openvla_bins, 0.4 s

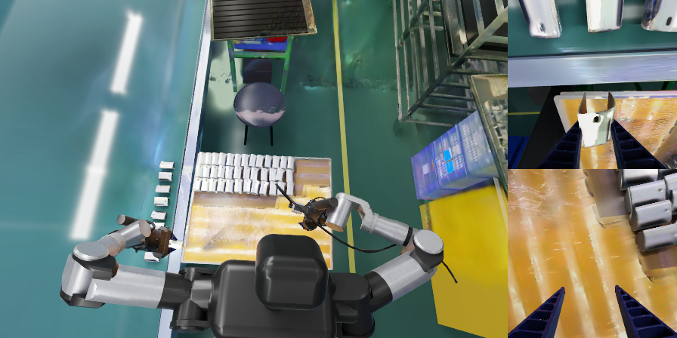R 207 205 1217, -38 20 90, 30 -90 33, 62. L -338 324 1199, 26 35 90, 7 -94 34, 34. Camera 1319, -1 -34 -94

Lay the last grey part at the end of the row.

128 128 128 128 128 128 155 116 136 125 128 128 128 67
